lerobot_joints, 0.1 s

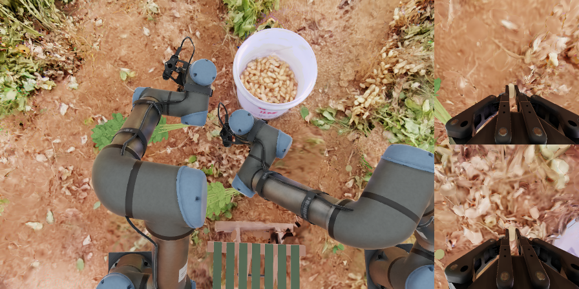R joints -33 -137 -93 -56 86 -31, 449 -10 24, -8 -26 -96, 100 -5 -7, 14. L joints -99 -134 -95 -32 109 -73, 668 263 86, 19 29 -94, 90 -44 4, 12. Camera 270 158 1304, 14 -2 -99, -3 -100 1
{"right_j1.pos": -32.9, "right_j2.pos": -136.9, "right_j3.pos": -92.6, "right_j4.pos": -55.8, "right_j5.pos": 86.1, "right_j6.pos": -30.6, "right_grip.pos": 16, "left_j1.pos": -99.3, "left_j2.pos": -133.9, "left_j3.pos": -95.4, "left_j4.pos": -32.5, "left_j5.pos": 108.6, "left_j6.pos": -73.1, "left_grip.pos": 14}

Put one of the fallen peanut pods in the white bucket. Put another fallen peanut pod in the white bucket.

{"right_j1.pos": -32.8, "right_j2.pos": -135.1, "right_j3.pos": -91.4, "right_j4.pos": -58.9, "right_j5.pos": 86.2, "right_j6.pos": -30.5, "right_grip.pos": 16, "left_j1.pos": -100.0, "left_j2.pos": -131.2, "left_j3.pos": -95.7, "left_j4.pos": -35.1, "left_j5.pos": 108.7, "left_j6.pos": -73.8, "left_grip.pos": 14}
